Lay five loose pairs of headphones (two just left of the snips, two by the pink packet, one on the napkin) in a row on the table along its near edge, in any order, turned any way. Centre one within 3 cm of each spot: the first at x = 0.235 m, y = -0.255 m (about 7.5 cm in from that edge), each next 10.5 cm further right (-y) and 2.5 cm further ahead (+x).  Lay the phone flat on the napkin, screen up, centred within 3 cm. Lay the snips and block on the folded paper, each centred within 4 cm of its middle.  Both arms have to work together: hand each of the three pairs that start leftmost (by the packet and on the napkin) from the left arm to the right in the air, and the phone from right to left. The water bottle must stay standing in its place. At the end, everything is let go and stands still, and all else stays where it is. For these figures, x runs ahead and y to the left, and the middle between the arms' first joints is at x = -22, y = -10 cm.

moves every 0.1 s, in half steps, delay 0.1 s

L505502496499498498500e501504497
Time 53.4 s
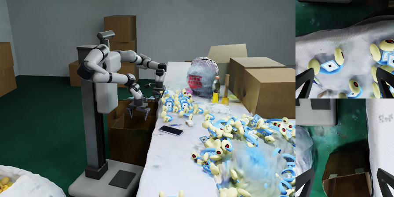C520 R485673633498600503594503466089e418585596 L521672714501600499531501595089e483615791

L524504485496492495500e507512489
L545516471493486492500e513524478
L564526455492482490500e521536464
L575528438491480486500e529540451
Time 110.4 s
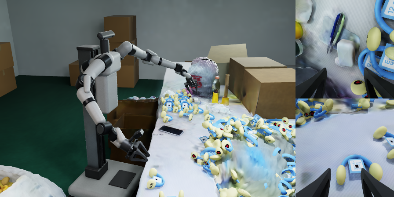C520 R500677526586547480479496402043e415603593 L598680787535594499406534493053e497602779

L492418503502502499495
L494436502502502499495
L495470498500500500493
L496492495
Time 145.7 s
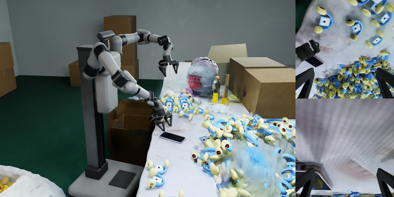C520 R533701653536590476555500583089e461603616 L542624713524596483587487547089e484566781

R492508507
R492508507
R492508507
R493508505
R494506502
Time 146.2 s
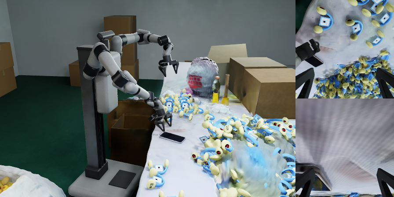C520 R533702654536590476555500583089e461603616 L542624713524596483587487547089e484566781

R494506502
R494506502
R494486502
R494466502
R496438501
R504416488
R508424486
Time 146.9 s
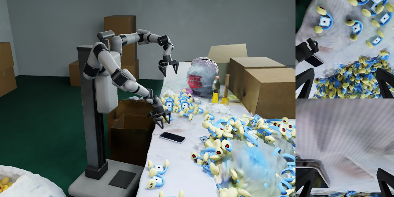C520 R530696657535591479554499584089e460599615 L542624713524596483587487547089e484566781

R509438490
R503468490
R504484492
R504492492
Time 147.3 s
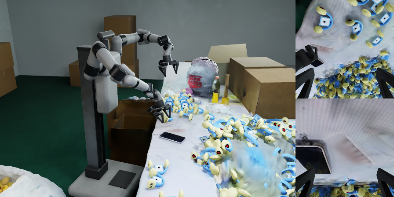C520 R531687656535591478554499584089e458593613 L542624713524596483587487547089e484566781

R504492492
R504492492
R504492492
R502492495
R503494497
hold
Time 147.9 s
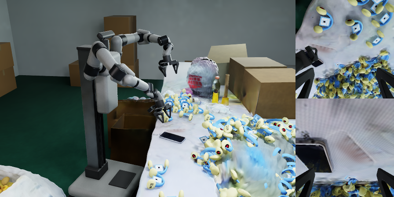C520 R531687655535591477555500584089e458593613 L542624713524596483587487547089e484566781

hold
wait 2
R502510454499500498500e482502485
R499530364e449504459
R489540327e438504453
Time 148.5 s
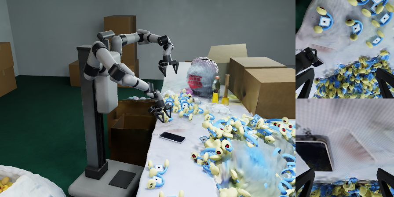C520 R532686651536591478553499585089e456592611 L542624713524596483587487547089e484566781

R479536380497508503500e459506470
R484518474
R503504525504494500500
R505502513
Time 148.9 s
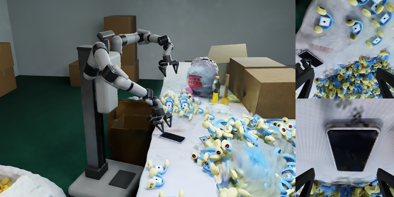C520 R530691630534590475556502583089e449593606 L542624713524596483587487547089e484566781

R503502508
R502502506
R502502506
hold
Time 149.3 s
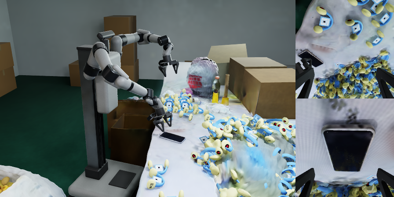C520 R530691631535591476555501584089e449593606 L542624713524596483587487547089e484566781

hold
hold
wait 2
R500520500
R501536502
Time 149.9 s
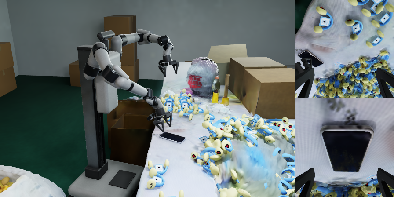C520 R530691631535591476555501584089e449593606 L542624713524596483587487547089e484566781

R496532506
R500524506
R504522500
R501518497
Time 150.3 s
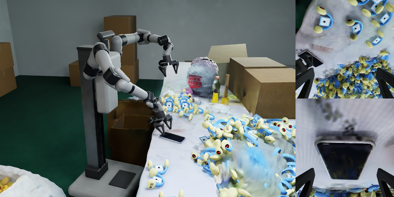C520 R531697632535591477554501584089e451597607 L542624713524596483587487547089e484566781

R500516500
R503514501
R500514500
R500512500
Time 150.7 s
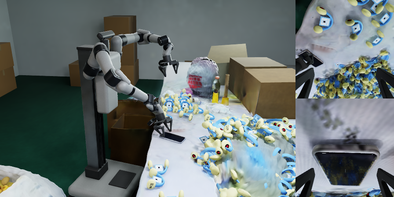C520 R531700632535591477554501584089e452599608 L542624713524596483587487547089e484566781

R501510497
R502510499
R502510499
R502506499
